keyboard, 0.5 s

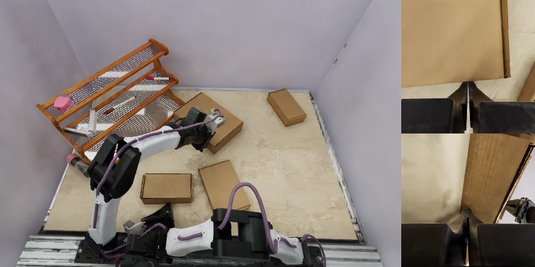R -120 840 249, -20 52 83, -16 -86 49, 0. L 25 813 499, 51 76 41, 64 -2 -77, 0. Camera 856, 0 83 56, 100 0 0

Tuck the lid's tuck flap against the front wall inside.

L> a1 r1 s1
